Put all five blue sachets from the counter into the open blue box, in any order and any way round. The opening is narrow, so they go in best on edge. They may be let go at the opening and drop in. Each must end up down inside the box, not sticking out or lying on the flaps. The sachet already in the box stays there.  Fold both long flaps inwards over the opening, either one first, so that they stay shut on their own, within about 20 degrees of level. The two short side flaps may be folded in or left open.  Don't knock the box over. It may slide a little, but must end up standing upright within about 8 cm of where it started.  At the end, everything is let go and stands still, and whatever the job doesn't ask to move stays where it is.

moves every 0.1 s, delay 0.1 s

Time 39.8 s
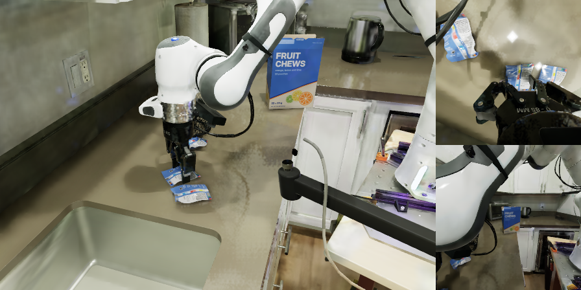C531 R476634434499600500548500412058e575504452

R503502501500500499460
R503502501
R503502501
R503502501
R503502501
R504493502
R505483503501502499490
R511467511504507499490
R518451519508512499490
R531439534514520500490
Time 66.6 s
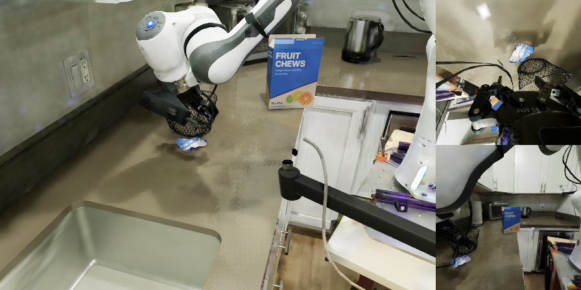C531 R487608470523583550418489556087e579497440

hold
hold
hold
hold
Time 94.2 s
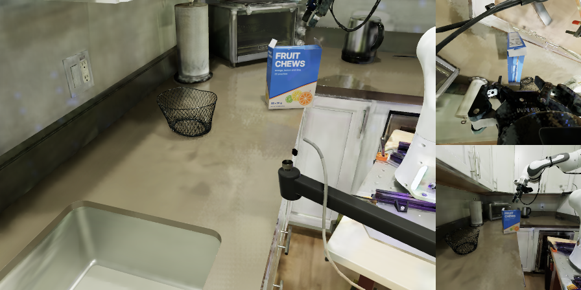C531 R573562548460592499503500400087e684493464

hold
hold
hold
hold
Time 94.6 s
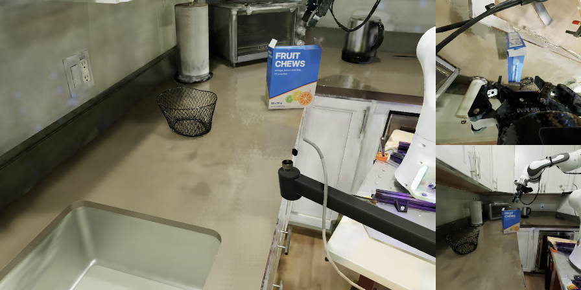C531 R573562548460592499503500400087e684493464

hold
hold
hold
hold
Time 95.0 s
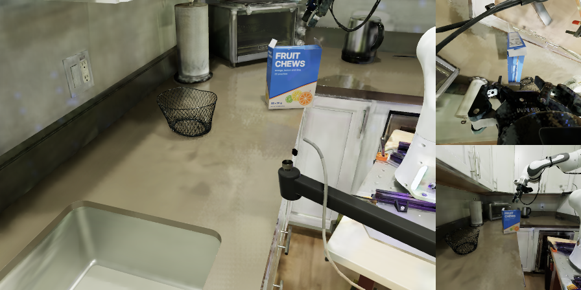C531 R573562548460592499503500400087e684493464

done
